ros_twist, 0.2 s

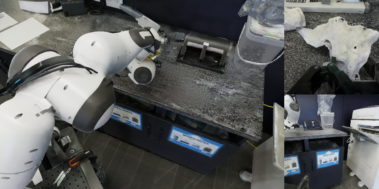R 698 371 46, 52 64 -57, 78 -63 2, 50. Camera 271 -220 749, 32 49 -81, 84 -54 1

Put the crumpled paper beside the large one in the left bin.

twist: {linear: {x: -0.006, y: -0.002, z: 0.043}, angular: {x: 0.00, y: 0.00, z: 0.00}}
gripper: {position: 0.010}
